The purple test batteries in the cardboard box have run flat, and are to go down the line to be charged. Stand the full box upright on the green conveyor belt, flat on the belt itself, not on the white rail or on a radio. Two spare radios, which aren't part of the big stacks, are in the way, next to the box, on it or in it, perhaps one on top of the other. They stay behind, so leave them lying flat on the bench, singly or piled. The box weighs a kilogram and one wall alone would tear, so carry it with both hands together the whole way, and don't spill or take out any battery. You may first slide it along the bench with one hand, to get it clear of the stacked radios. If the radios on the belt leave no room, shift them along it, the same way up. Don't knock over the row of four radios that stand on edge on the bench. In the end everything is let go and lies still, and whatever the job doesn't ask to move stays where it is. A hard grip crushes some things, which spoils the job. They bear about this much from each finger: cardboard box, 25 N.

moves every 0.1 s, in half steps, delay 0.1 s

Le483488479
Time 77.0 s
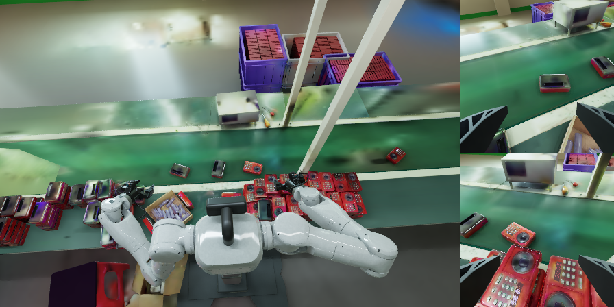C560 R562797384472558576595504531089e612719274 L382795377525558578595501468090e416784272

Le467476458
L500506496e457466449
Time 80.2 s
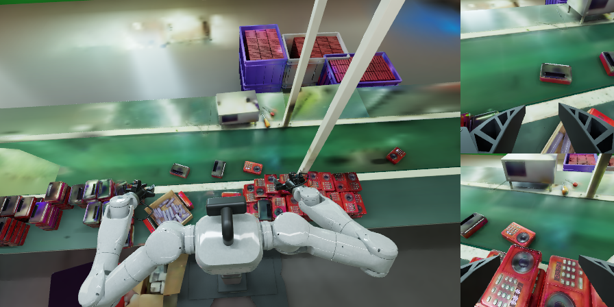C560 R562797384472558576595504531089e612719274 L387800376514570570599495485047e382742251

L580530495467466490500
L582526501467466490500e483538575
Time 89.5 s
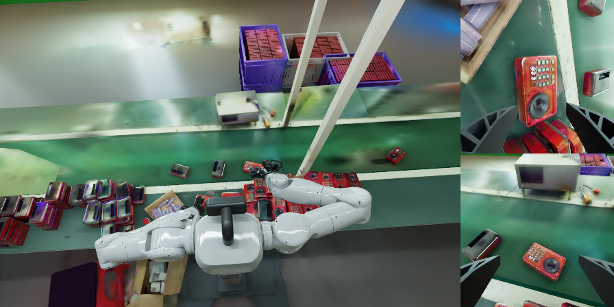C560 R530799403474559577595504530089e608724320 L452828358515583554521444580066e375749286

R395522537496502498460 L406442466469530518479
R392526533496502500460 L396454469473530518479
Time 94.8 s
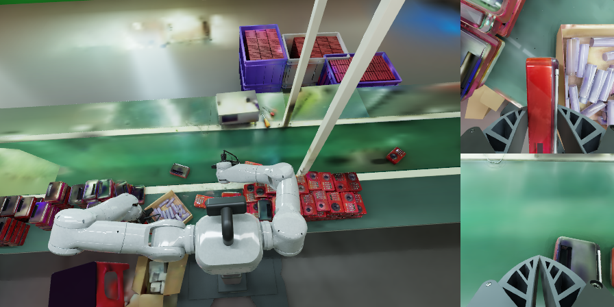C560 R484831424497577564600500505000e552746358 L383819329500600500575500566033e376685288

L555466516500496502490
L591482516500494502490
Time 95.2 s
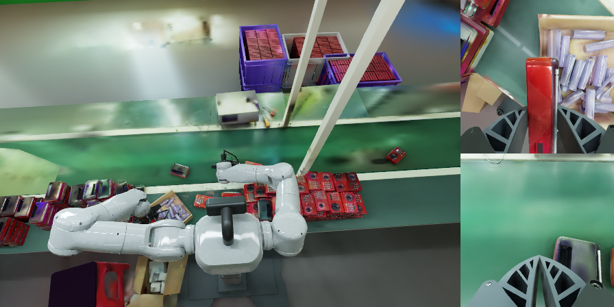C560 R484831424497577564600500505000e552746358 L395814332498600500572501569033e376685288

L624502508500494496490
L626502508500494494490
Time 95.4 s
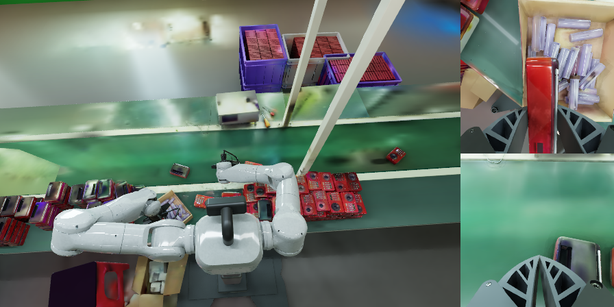C560 R484831424497577564600500505000e552746358 L407814333498600500570501571033e373693288

L628502510500492494490
L630502509500492494490e512798467
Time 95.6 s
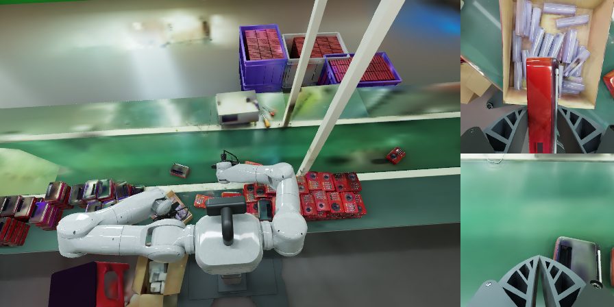C560 R484831424497577564600500505000e552746358 L418814334496600500569503572033e370709288

L642502511501488490490e538732525
L651498518503490488490e539608613
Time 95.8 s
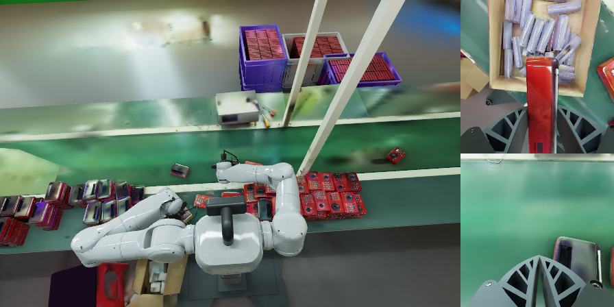C560 R484831424497577564600500505000e552746358 L429815333497600498566504575033e370733287

L639492527506496496490e537530669
L636492531508494501490e553504698
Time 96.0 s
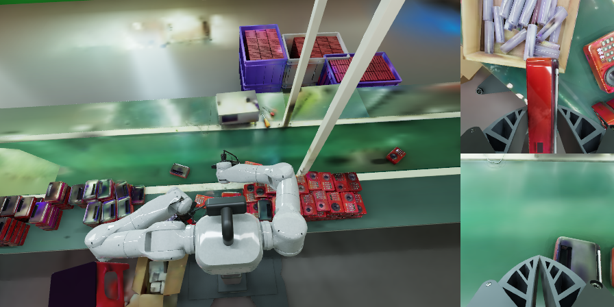C560 R484831424497577564600500505000e552746358 L441815333501600497563501578033e373743295

L608522531518496495490e541500637
L576552531529500490490e524504564
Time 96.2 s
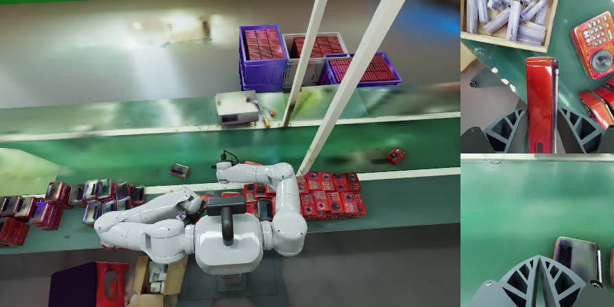C560 R484831424497577564600500505000e552746358 L453816334504600500560498580033e377745306

L521566513531502482490
L490574495532498476490
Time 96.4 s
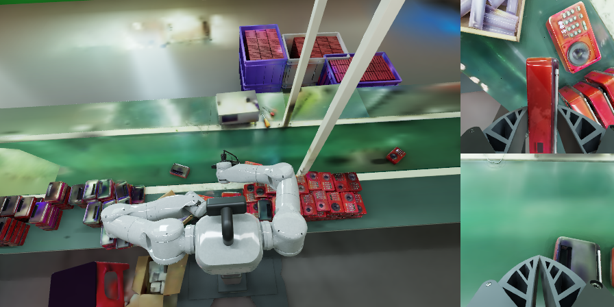C560 R484831424497577564600500505000e552746358 L460821339510599513560483578033e378745311

L473560478532498474490
L476542476536498470490
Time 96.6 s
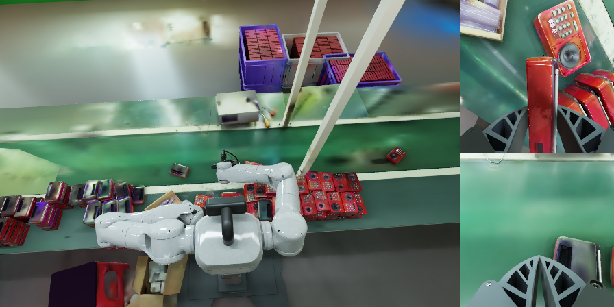C560 R484831424497577564600500505000e552746358 L460827340520594528558466574033e374742301

L475532478532498476490
L476530474523498481490
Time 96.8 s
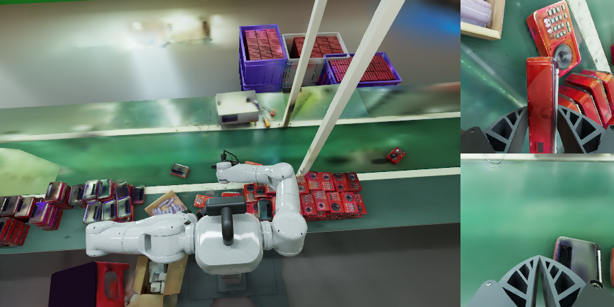C560 R484831424497577564600500505000e552746358 L460830340531586541552448568033e371737293

L485532483513498489490
L487538485504500496490
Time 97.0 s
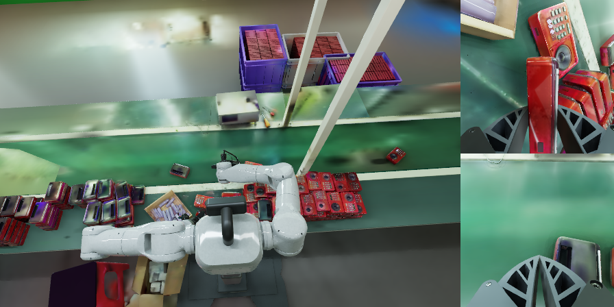C560 R484831424497577564600500505000e552746358 L458832339536580548548440564033e370735290

L496522494502500498534
L498510496500500500533
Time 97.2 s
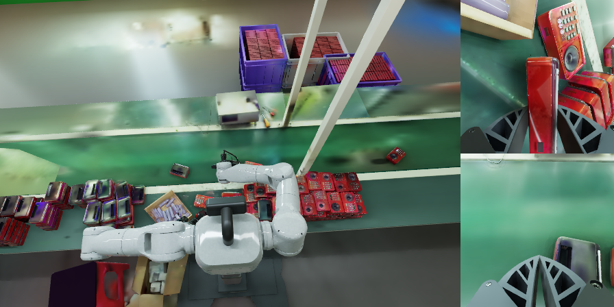C560 R484831424497577564600500505000e552746358 L457835338537579549547438563038e370735289

L500502498500500500523
L498502498500500502505
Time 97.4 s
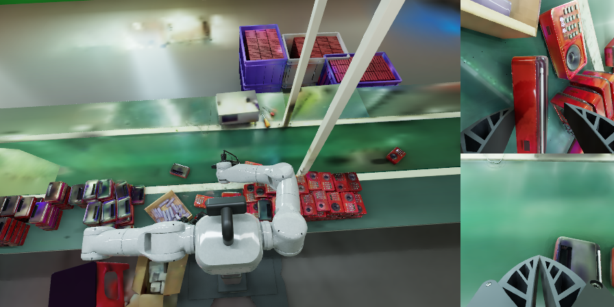C560 R484831424497577564600500505000e552746358 L457836338537578549547438563063e370736290

hold
hold
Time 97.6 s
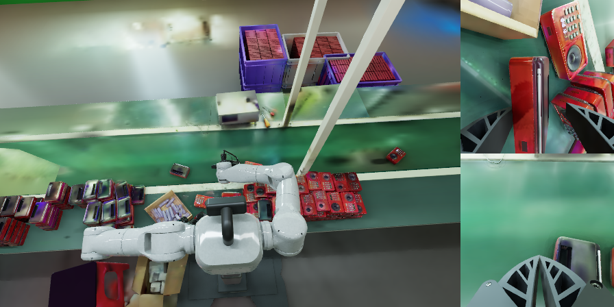C560 R484831424497577564600500505000e552746358 L457836338537579549548438563065e370736290

hold
L494512494
L491522487
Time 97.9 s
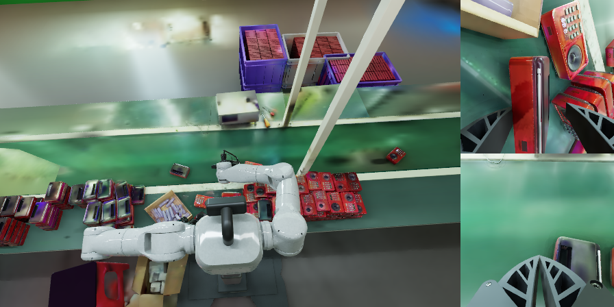C560 R484831424497577564600500505000e552746358 L457836338537579549547438563065e370736290

L483526479
L480522475
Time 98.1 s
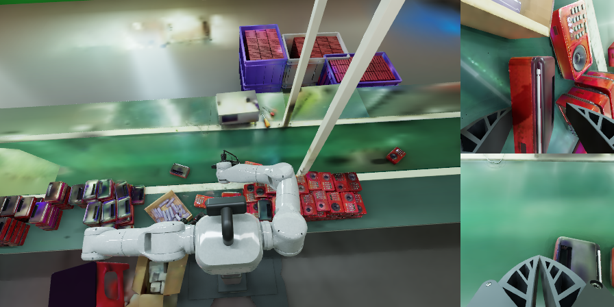C560 R484831424497577564600500505000e552746358 L456838336537578550547438563065e371736289

L474516468
L470510466
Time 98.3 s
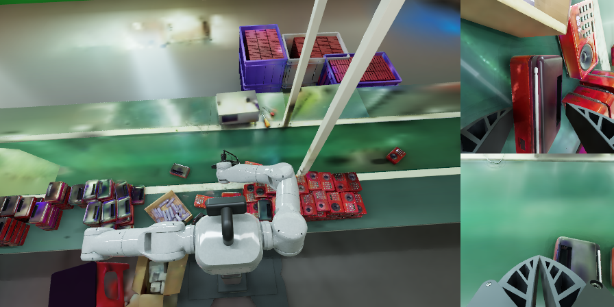C560 R484831424497577564600500505000e552746358 L454840334537578550547438562065e370736288

R487492485498494500528 L478496472487500509500
R474482470496488500528 L483484481479500517500
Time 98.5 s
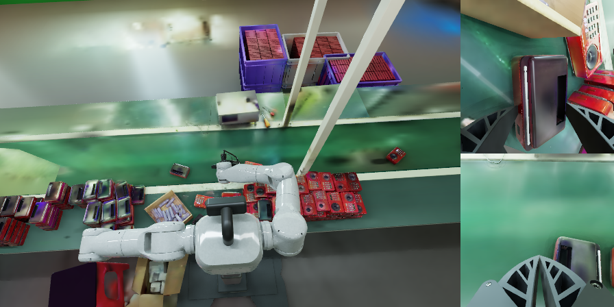C560 R483831424497577564600500505004e552746358 L452841330536580548548440564065e370734287

R455466449492478499519 L496458502472500522500
R442456434488472497500 L493450508464500530500
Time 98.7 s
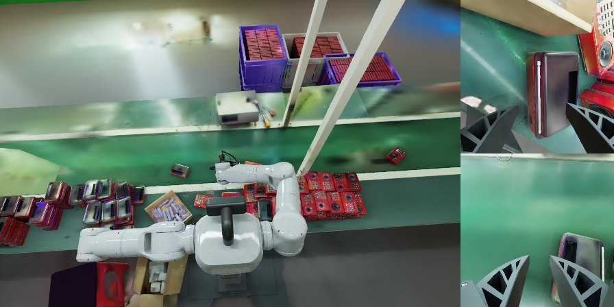C560 R480829420493578562599499511025e552745358 L450839327530587538552452570065e369732288

R433452427488470497500 L482440527468502532500
R429454425490470499500 L465444538470506534500
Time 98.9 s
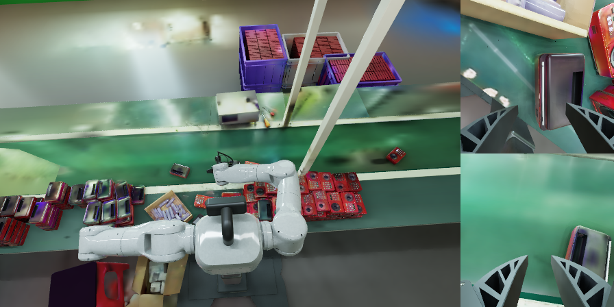C560 R474825413489581557598499521027e553742359 L448835326518595524558470576065e370732290

R423462421490470499500 L434456554484510531500e503506518
R421470419490472497500 L412464564496512528500e496486498
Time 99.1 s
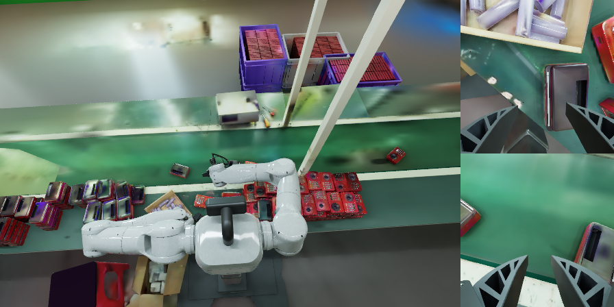C560 R468820405484583552595499531027e551740360 L443830329507599512563486576065e370734294

R419484414490476497500 L385482534498506530462
R419494414490478497500 L382484522504506528462
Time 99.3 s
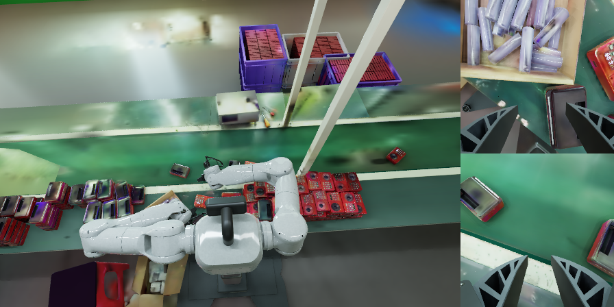C560 R460818397480586548592499540027e548739361 L434827333497599511567494574058e370732293

R420502412492478497500 L377488504512504527477
R422508413492480495500 L376490490518502525495
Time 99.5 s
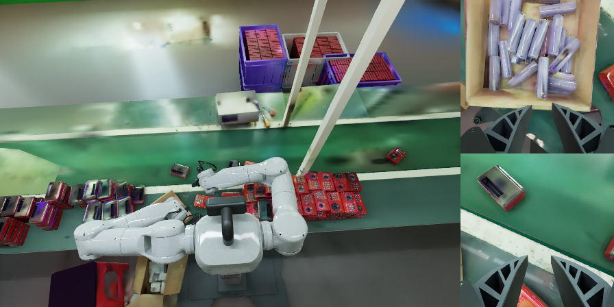C560 R452818388478587543588499547027e542739361 L422825336488598514570498572031e369726289

R424512413492480495500 L382494470517502523500
R424512413492480495500 L386496468517502523500
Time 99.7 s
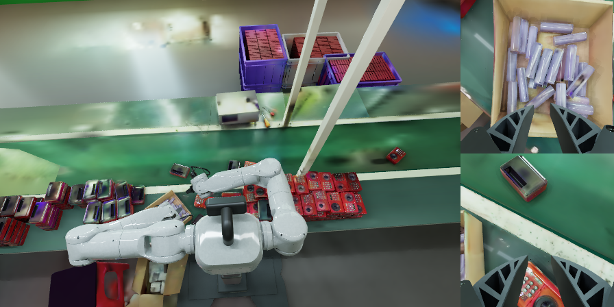C560 R444818379476589539585499553027e535740360 L410824335481596522571498571028e368717284

R429514415492482495500 L410498472511502519500
R429512417492482495500 L433500476505500512500
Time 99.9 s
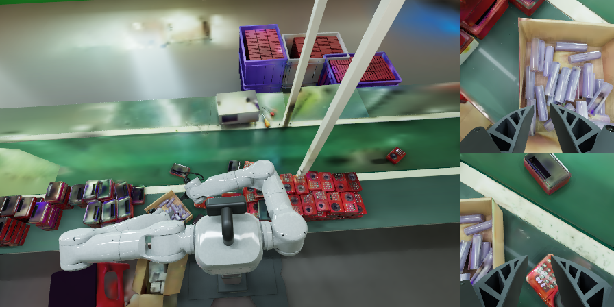C560 R437819371475590535581499559027e528742359 L400824333475592529572498569028e369710280

R446510436494486496500 L465500490504500506500e504474502
R461506455496492498500 L484500493e501488508
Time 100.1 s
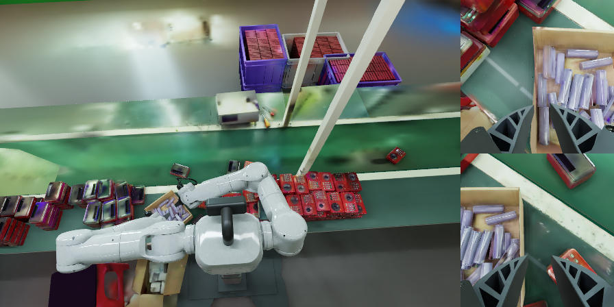C560 R431820363474591532577500564027e522743357 L395824332472591531572499569028e369707279

R481506479 L494500494
R493504489 L494498498
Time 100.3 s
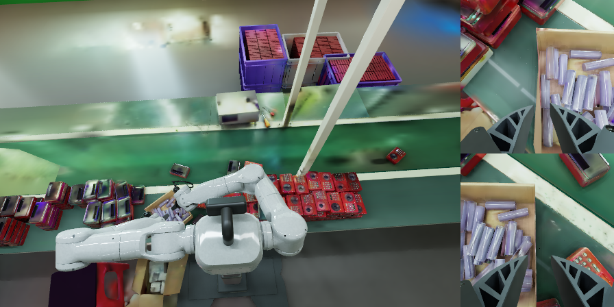C560 R427821360474592530576500565027e519743355 L394824331471591531572499569028e369705279

R500502498 L496498502
hold
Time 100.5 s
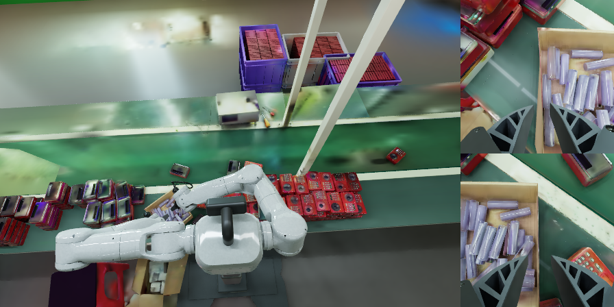C560 R427821359474592530576500565027e518743355 L394824331471591531572500569028e369705279

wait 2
R496522506 L494516504
R491542515 L488534505
R487558521 L485548511
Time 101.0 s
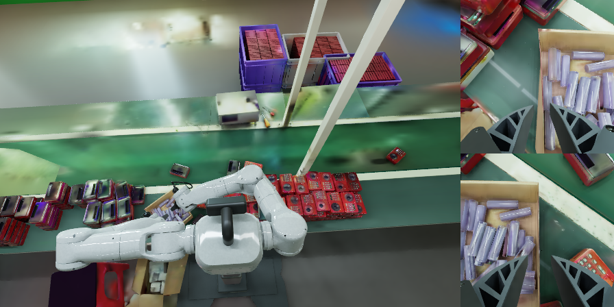C560 R426824360474592530576500565027e517744354 L393826332471590531572500569028e369707280

R484564523 L483556511
R487554517 L487546511
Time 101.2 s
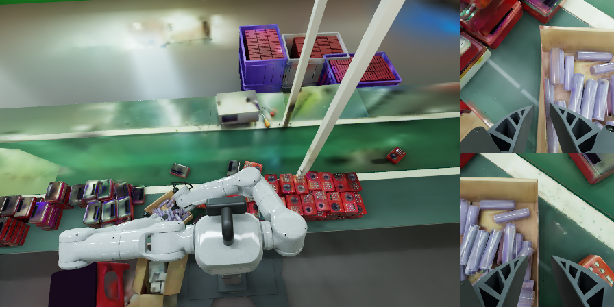C560 R425830362474592530576500565027e516746353 L391831333471590531572500570028e369711281

R491540513 L491536507
R494520506500498500478e495518488 L498520504498500500478
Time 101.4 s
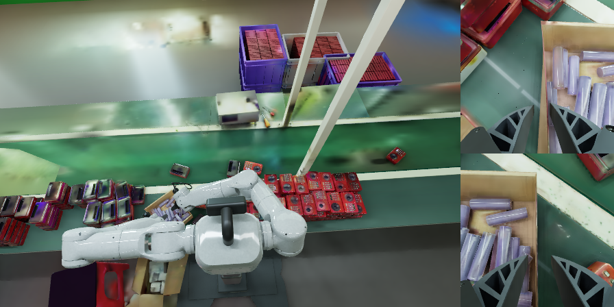C560 R424835364474592530576500565027e514748351 L389835334471590531572500570028e368714282

R498506502500498500478e502514494 L502508498498500500478
R498500500498502502489 L502502498500500500490
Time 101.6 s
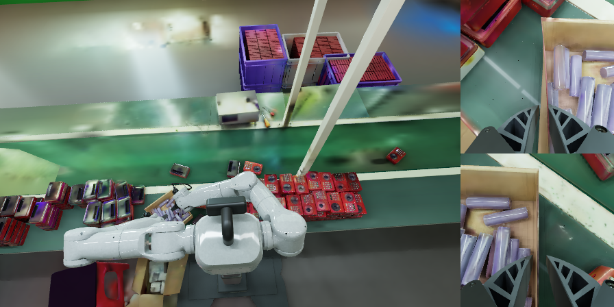C560 R423837364474592529575500566009e513750350 L389836335471590531572500570012e368716283

R502500504 L498502496
R502500504 L500502496
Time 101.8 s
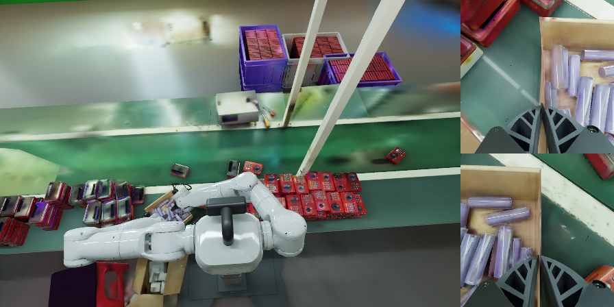C560 R423837364474592529575500566002e513750349 L389836335471590531572500570008e368716283

R502500504 L500502496
R502500504 L500502496
R502500504
R502500504
hold
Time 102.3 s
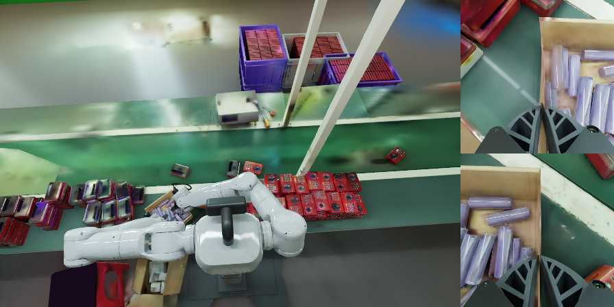C560 R423837364474592529575501566002e513751349 L389836335470590531572500570008e368716283

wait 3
R502500502502500498496 L500502498500500500495
L500502498500500500495
L500502498498500500495
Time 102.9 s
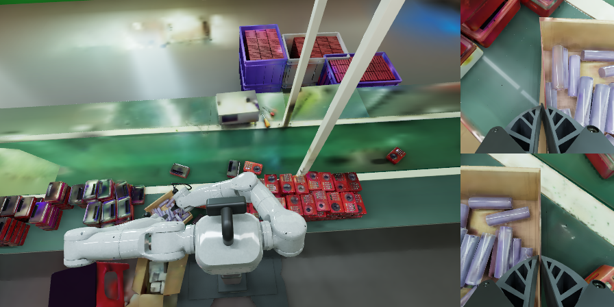C560 R423837364474592529575501566002e513751349 L389837335470590531572500570008e368716283

R502500502502500500504 L500500498498500500504
hold
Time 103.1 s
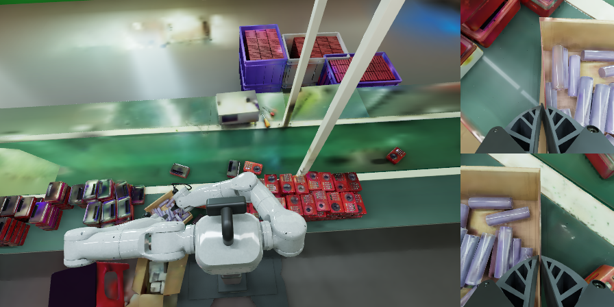C560 R423837364474592529575501566002e513751349 L389837335470590531572500570008e368716283

R502484502 L500486498
R502468502 L500470498
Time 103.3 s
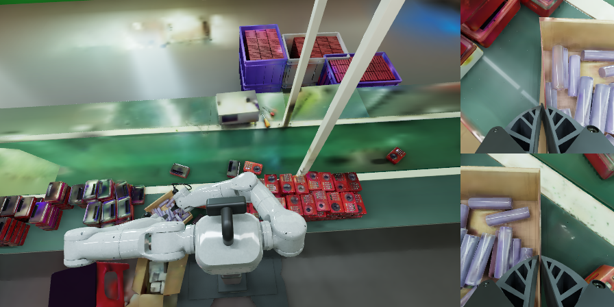C560 R423837364474592529575500566002e513750350 L390836334471591531572500569008e368716283

R505446512500502500500 L499446514502502500500
R511434521500506500500 L500432526502504502500
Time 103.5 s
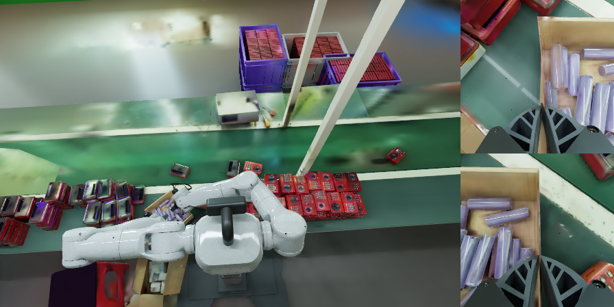C560 R424833363475592529575500566002e514749351 L391833334472591530572500569008e368713282

R527446542502512502500 L510444557502512502500
R544466557502518502500 L521464582504518502500
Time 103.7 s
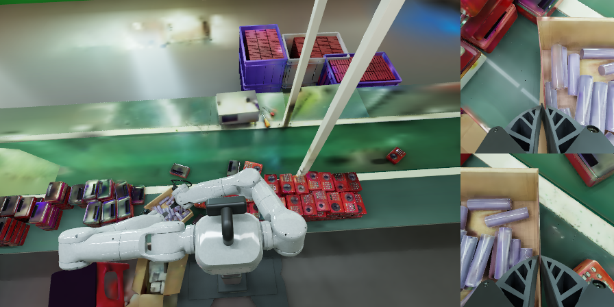C560 R425827366476592529577500564002e516747353 L392827337473591530574500567008e369710281

R556484566500522502500e549504515 L528480596506518502500
R558492568500524502500e547506513 L529490600504520502500
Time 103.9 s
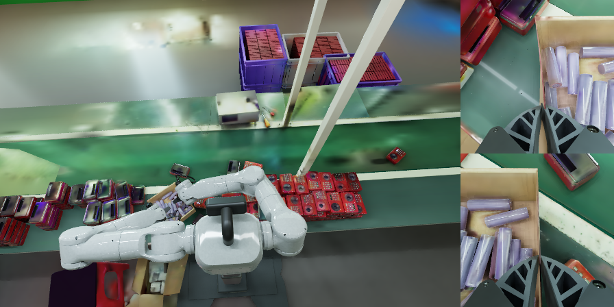C560 R430825371477592531581500559002e521746355 L395825344475591532579500561008e368713282

R558498566500524500500 L531494602504520500500
R556498566502522500500 L531494602504520500500
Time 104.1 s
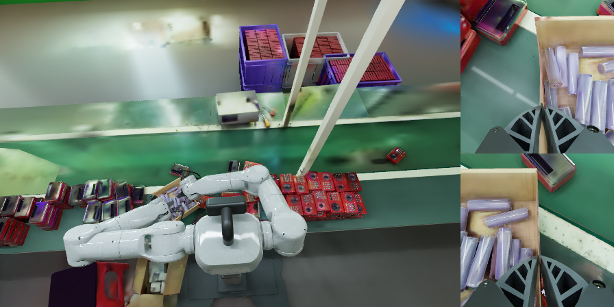C560 R436825377480592533585500552002e525747356 L399825353478591534584500555008e368719285

R556496568502522500500 L531492604504520502500
R558494568500524500500 L533490606506520502500
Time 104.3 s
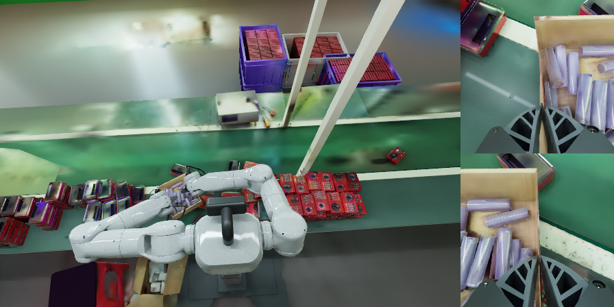C560 R442825383483592534589500545002e529747357 L403826362481592535588500548008e369726289

R556494568500524502500 L533490608506520500500
R554496568502524502500 L533490608506518500500e523572544
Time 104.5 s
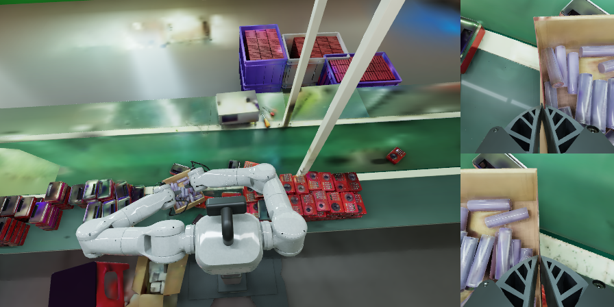C560 R448825390486593535592500538002e532746358 L407826372484592537592500540008e370732294

R552496568502524502500 L531488608506518502500e529572546
R552496564500524500500 L535492603504518500500
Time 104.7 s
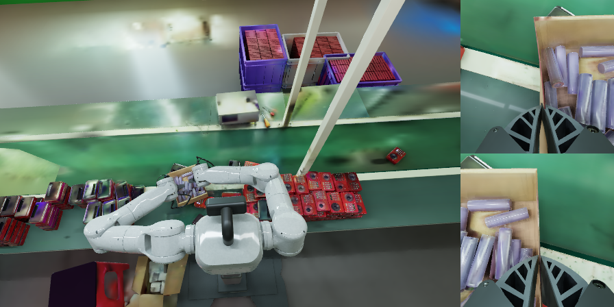C560 R453825396489592537595500530002e535746358 L411826382487591538594500533008e373739299

R552496564500524502500 L535490605504518500500
R552492568502524502500 L535486611506518500500
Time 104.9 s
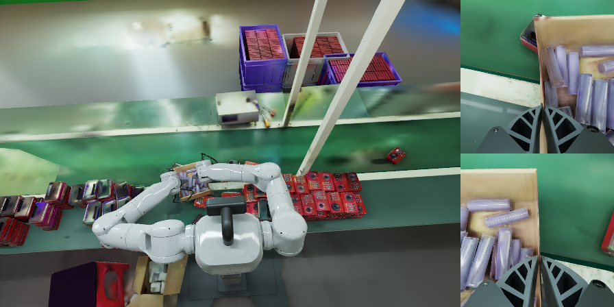C560 R458826402492593537597499523002e537746358 L416827391490592538597500525008e376745305

R552494570502520502500 L537486609506516500500
R549496571502518502500 L537488609506514500500
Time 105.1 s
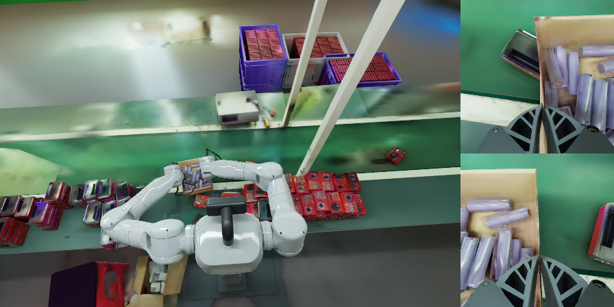C560 R464826408495592538599500515002e538745359 L421827400493592539598499518008e380750311

R551496576500516502500 L541488607506512502500e559532570
R551498580500512502500 L541488605504508502500e565526570
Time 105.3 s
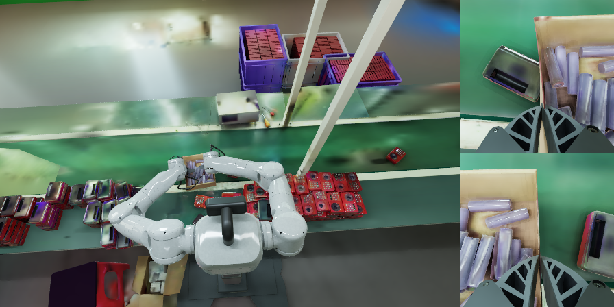C560 R469826415497592538600500509002e539745359 L425827410496591540599500512008e386753318

R545498575502506502500 L538488593
R540496569 L531486582
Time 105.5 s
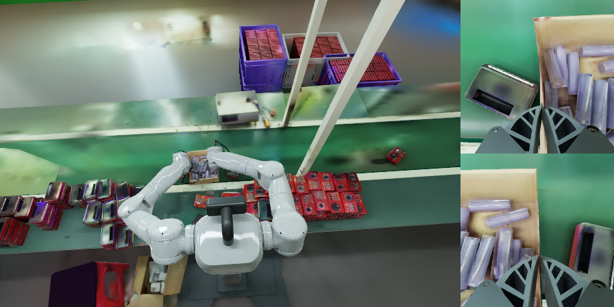C560 R474827423498592538600500506002e539744359 L430828419497592540600500509008e392756325

R529496550 L520486561
R518496537 L511486547
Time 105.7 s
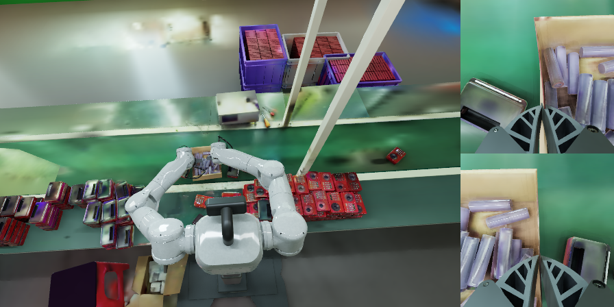C560 R478827429498592538600500506002e539743359 L434828425497592540600499509008e398756330

R505496518 L498488528
R499494508 L493486518
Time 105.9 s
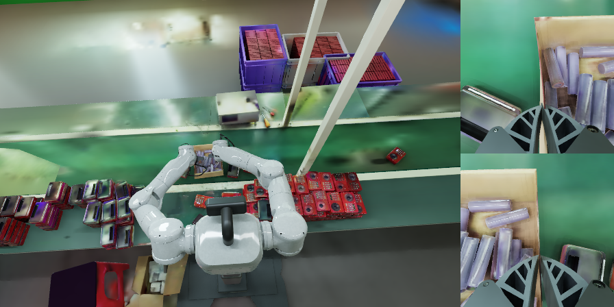C560 R480827432498592538600500505002e539743360 L436828428497591540600499509008e400756333

R496494504 L489488511
R496494504 L487488511
